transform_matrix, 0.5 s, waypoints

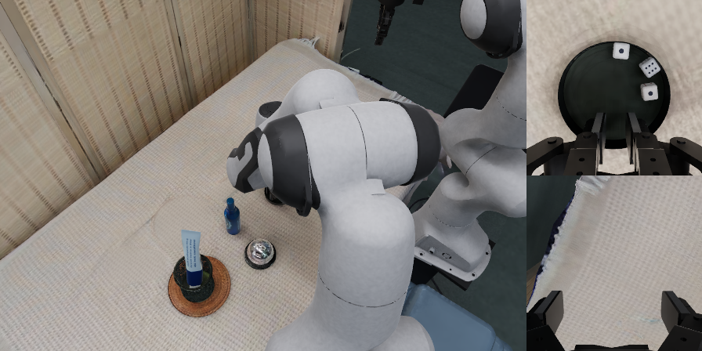R 437 -551 266, 1 1 -100, -48 88 0, 72. L 403 -41 29, -2 1 -100, -93 37 3, 17. Camera 24 422 986, 38 -42 -83, -74 -67 1
right matrix: -0.876 -0.481 0.007 0.437 -0.481 0.876 0.009 -0.551 -0.011 0.005 -1.000 0.266; gripper: 0.072
left matrix: -0.375 -0.927 -0.022 0.403 -0.927 0.375 0.014 -0.041 -0.005 0.025 -1.000 0.029; gripper: 0.017

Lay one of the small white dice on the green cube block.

right matrix: -0.876 -0.481 0.007 0.437 -0.481 0.876 0.009 -0.551 -0.010 0.004 -1.000 0.266
left matrix: -0.366 -0.931 -0.004 0.402 -0.931 0.366 0.006 -0.049 -0.004 0.006 -1.000 0.030
